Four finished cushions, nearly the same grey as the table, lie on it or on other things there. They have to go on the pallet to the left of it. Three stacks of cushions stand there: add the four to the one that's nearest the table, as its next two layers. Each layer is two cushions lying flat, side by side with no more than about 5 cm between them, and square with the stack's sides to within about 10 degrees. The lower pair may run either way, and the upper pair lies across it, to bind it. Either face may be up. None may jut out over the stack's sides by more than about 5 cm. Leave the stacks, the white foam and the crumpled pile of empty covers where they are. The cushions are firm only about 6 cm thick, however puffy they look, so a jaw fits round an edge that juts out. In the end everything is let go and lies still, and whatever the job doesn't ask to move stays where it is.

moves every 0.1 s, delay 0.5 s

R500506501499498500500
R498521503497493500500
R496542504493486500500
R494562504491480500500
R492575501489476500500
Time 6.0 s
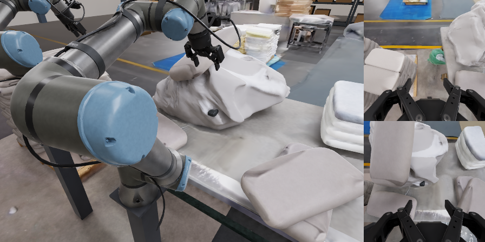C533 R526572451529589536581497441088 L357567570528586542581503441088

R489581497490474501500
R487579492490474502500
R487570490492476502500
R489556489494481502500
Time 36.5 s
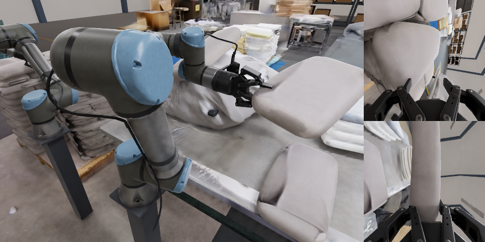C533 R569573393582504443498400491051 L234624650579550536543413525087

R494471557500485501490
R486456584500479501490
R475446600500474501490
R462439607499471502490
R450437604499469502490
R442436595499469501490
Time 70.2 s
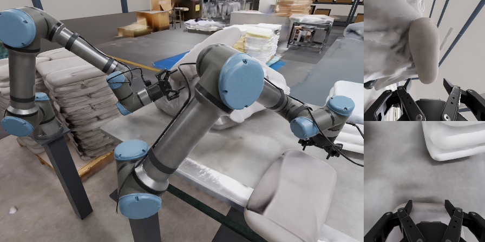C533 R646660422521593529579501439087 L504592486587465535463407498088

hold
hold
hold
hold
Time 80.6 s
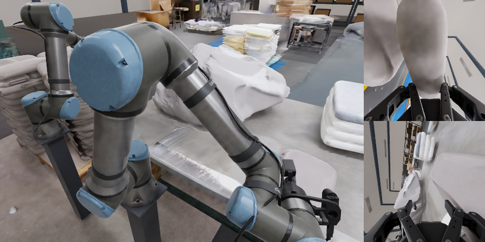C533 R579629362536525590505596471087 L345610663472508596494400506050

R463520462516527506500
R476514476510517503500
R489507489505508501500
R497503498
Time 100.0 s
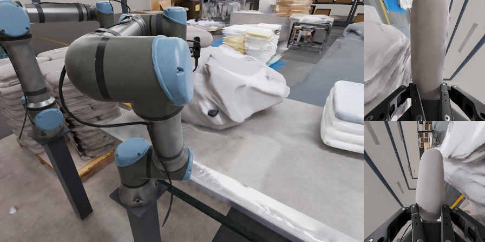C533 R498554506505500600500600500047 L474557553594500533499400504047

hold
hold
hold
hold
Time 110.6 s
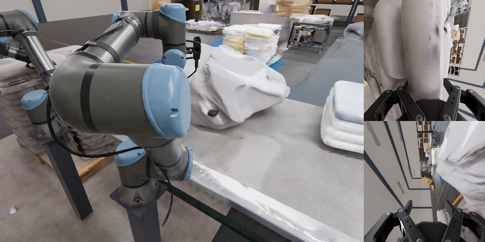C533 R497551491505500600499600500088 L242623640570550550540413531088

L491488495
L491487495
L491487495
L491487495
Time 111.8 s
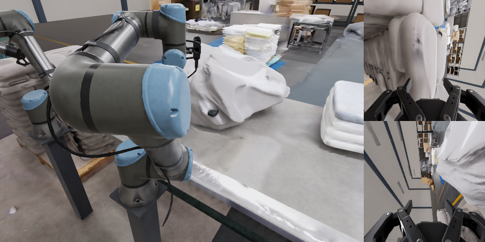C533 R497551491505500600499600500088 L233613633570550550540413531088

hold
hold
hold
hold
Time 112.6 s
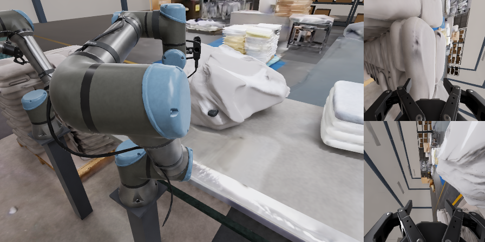C533 R497551491505500600499600500088 L232611632570550551540414531088

hold
hold
hold
hold
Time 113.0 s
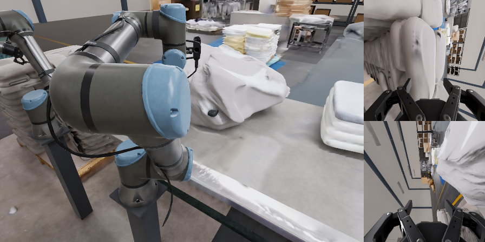C533 R497551491505500600499600500088 L232611632570550551540414531088

done
